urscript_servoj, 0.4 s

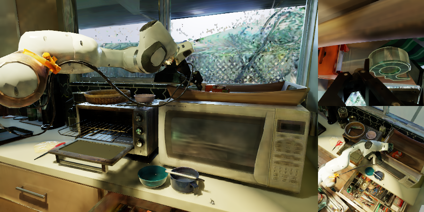R joints -15 43 -10 -49 10 140 -4, 866 -319 352, 69 -26 -68, 35 94 -1, 64. Camera 25 -605 436, 86 48 -19, 48 -88 -1
servoj([-0.2584, 0.7443, -0.1819, -0.8525, 0.1692, 2.4478, -0.0672])
rq_move(72)

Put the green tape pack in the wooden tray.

servoj([-0.2777, 0.7675, -0.1705, -0.8323, 0.1848, 2.4438, -0.0808])
rq_move(188)
